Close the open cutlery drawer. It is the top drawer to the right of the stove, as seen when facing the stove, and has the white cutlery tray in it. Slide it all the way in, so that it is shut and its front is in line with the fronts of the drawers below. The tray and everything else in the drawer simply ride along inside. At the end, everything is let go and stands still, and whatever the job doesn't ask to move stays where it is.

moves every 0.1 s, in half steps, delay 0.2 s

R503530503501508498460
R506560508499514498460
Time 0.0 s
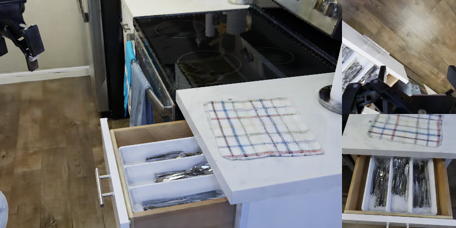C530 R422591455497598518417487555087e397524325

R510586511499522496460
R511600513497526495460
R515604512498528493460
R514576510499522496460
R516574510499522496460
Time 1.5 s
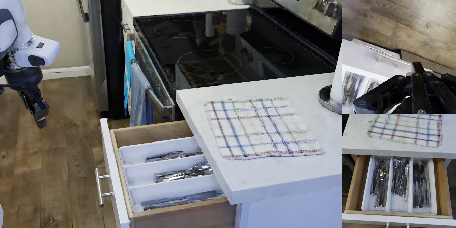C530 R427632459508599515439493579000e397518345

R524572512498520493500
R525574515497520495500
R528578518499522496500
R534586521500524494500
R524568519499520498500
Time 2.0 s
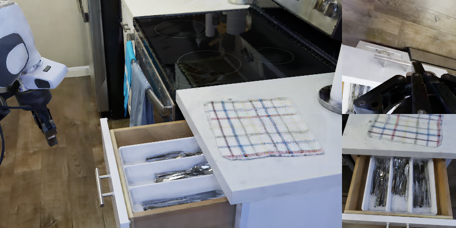C530 R431645461513598512450496586000e401516358

R523572523500520500500
R528572528501522498500
R523558529502518499500
R524562533501520502500
R528564536503522505500
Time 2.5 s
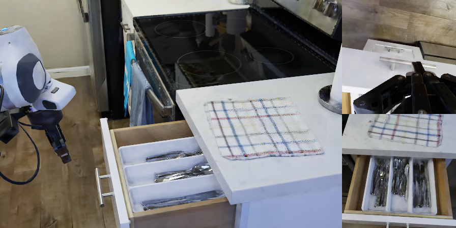C530 R438659462520598508460500592000e412517373

R539566539501522502500
R550570536499522504500
R563564537499520504500
R571558537499516502500
R571540535498512499500
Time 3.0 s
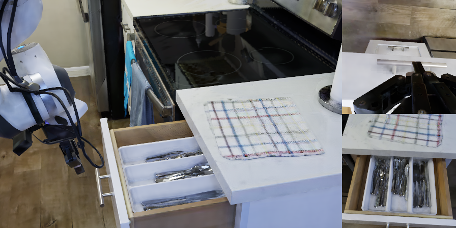C530 R445670465522597507470500595000e433521384

R572526534499508498500
R568512531500504494500
R567504528501502490500
R578500527502500484500
R590498528504500478500
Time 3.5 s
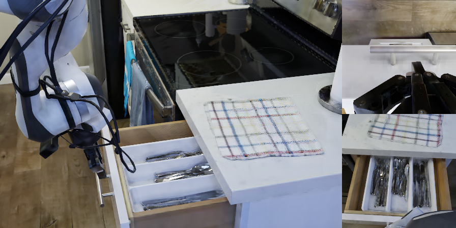C530 R458676470521598506476499597000e446527390

R584496526504502478500
R596494528505502474500
R602494529506502469500
R598494528506502469500
R603494532507504465500
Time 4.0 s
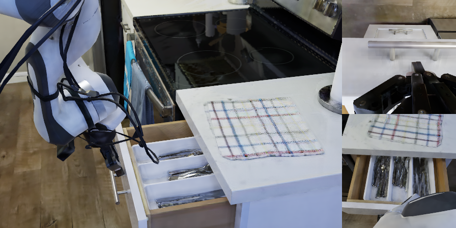C530 R470677473530595508475500597000e449529392

R607494533508504461500
R599494532510502463500
R601494533510502463500
R603494534509502465500
R597496532509502467500
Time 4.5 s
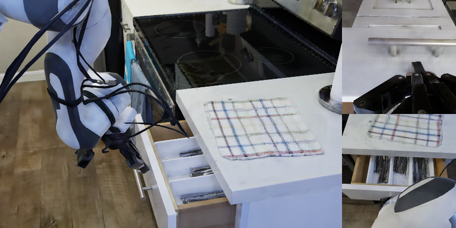C530 R486677477549586512475501597000e451532396

R599496532510502472500
R601496533509502473500
R593498531508502477500
R587498531507502483500
R573498528506500487500
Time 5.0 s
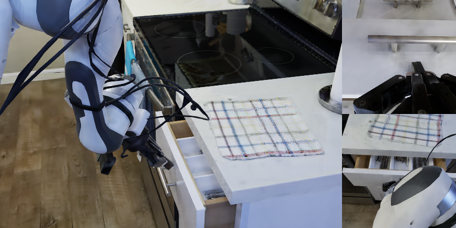C530 R503676481563576515476501597000e454536400

R562500525505500491500
R550500522502500492500
R537500518
R531500515
R530500512
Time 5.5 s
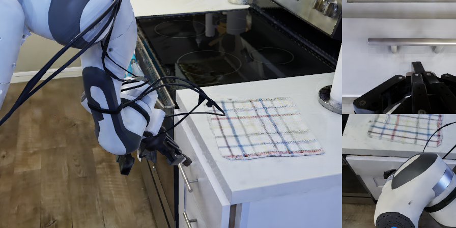C530 R514676484567572516477500597000e457540402

R530500510
R530500510
R530500510
R528500510
R523500508
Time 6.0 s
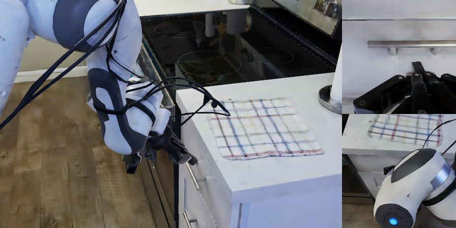C530 R518676485568571516478499598000e458541402

R515500506
R511502505
R509500505
R509500505
R505502503
